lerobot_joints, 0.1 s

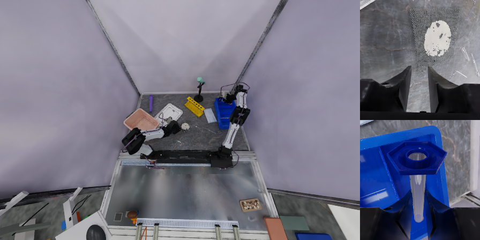R joints -19 141 135 -67 -33 -97, 540 -423 97, 40 45 -80, 91 -20 35, 19. L joints -47 82 33 -2 -14 -70, 237 60 49, 59 -30 -75, 29 -79 55, 27. Camera -164 12 955, 49 4 -87, 1 -100 -4
{"right_j1.pos": -19.4, "right_j2.pos": 141.5, "right_j3.pos": 134.6, "right_j4.pos": -66.6, "right_j5.pos": -32.7, "right_j6.pos": -97.3, "right_grip.pos": 23, "left_j1.pos": -47.0, "left_j2.pos": 82.0, "left_j3.pos": 33.4, "left_j4.pos": -1.7, "left_j5.pos": -13.6, "left_j6.pos": -70.2, "left_grip.pos": 31}

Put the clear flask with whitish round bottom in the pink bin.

{"right_j1.pos": -18.8, "right_j2.pos": 144.9, "right_j3.pos": 135.2, "right_j4.pos": -64.2, "right_j5.pos": -33.0, "right_j6.pos": -99.0, "right_grip.pos": 0, "left_j1.pos": -47.0, "left_j2.pos": 81.9, "left_j3.pos": 33.4, "left_j4.pos": -2.0, "left_j5.pos": -13.4, "left_j6.pos": -70.2, "left_grip.pos": 31}
